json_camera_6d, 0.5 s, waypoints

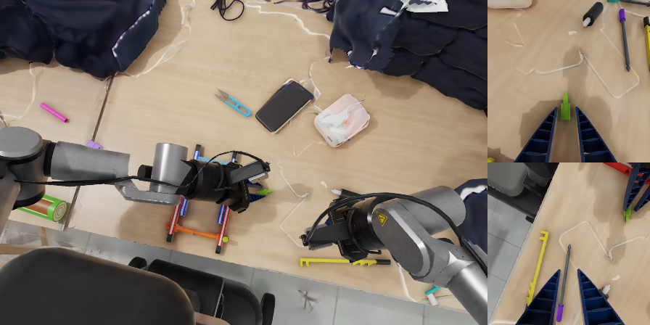R 190 153 773, -24 28 93, -27 -94 21, 22. L 40 75 894, 72 15 68, 23 87 -43, 24. Camera 911, 0 -22 -98
{"right": {"position": [0.190, 0.153, 0.773], "rotation": [-0.933, 0.195, -0.302, -0.266, -0.940, 0.215], "gripper": 0.022}, "left": {"position": [0.040, 0.075, 0.894], "rotation": [0.658, -0.464, -0.593, 0.228, 0.873, -0.431], "gripper": 0.024}}

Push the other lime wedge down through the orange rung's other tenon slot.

{"right": {"position": [0.191, 0.154, 0.773], "rotation": [-0.935, 0.194, -0.298, -0.263, -0.941, 0.213], "gripper": 0.023}, "left": {"position": [0.040, 0.078, 0.902], "rotation": [0.660, -0.465, -0.591, 0.228, 0.873, -0.432], "gripper": 0.000}}
